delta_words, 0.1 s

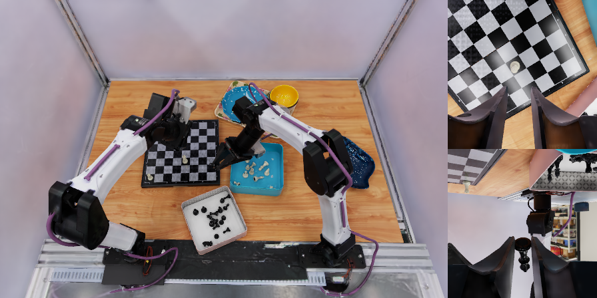R -28 815 423, -56 75 -35, 52 -1 -85, 18. L -151 791 493, 31 81 50, 86 -2 -51, 25. Camera 958, -1 86 51, 100 2 0

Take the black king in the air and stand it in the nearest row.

R left 1 up 2 tipaway 0 close 18 L right 34 up 30 near 41 tipaway 7 cw 15 tipright 6 open 1
